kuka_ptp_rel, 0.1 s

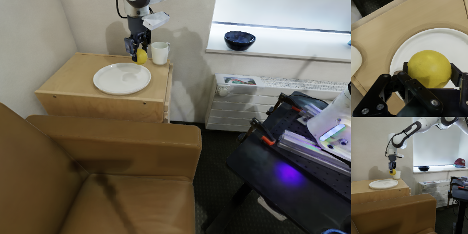R joints 24 52 -6 -74 6 127 -4, 712 251 313, 3 2 -100, -32 95 1, 69. Camera 90 630 662, 50 -51 -70, -67 -74 6

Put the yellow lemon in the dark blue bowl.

PTP_REL {A1 -0.12, A2 -0.08, A3 0.11, A4 -0.15, A5 -0.01, A6 0.12, A7 -0.08}
GRIP(28.8)
